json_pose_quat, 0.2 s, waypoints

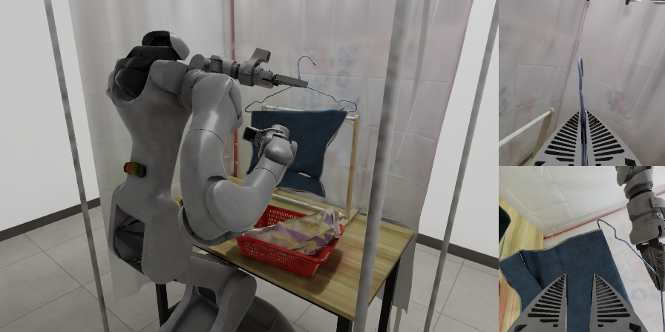R 361 -94 416, 79 60 -17, 32 -16 93, 42. L 513 -113 581, 34 -93 -15, -88 -37 30, 5. Camera -587 -772 734, 72 60 -34, 64 -77 0
{"right": {"position": [0.361, -0.094, 0.416], "rotation": [0.188, 0.448, 0.620, 0.617], "gripper": 0.042}, "left": {"position": [0.513, -0.113, 0.581], "rotation": [0.449, 0.681, -0.333, 0.472], "gripper": 0.005}}

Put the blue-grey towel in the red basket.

{"right": {"position": [0.371, -0.108, 0.429], "rotation": [0.219, 0.438, 0.623, 0.610]}, "left": {"position": [0.512, -0.124, 0.588], "rotation": [0.459, 0.680, -0.328, 0.468], "gripper": 0.000}}
